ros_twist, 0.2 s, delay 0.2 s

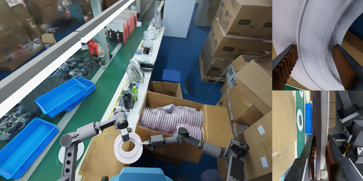R 303 2 166, -15 99 0, 0 0 100, 9. L 349 121 181, -4 -3 -100, -93 -37 5, 38. Camera -43 10 1081, 69 4 -72, 3 -100 -2

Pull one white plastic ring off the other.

right_twist: {linear: {x: 0.008, y: 0.000, z: -0.002}, angular: {x: -0.02, y: 0.00, z: -0.08}}
right_gripper: {position: 0.006}
left_twist: {linear: {x: -0.047, y: -0.042, z: 0.000}, angular: {x: 0.00, y: 0.00, z: 0.00}}
left_gripper: {position: 0.000}
